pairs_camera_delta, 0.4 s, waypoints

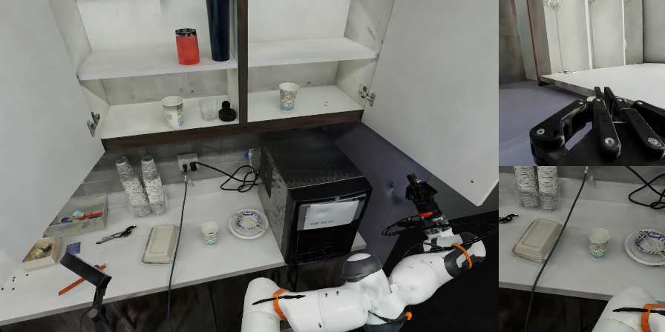R 637 44 1083, -37 -92 15, 24 -26 -94, 10. Camera 1235, 0 -80 -60

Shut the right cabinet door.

position x=+62 y=-4 z=-11 rotation rx=+3.4 ry=-7.1 rz=+9.2 grip=+1
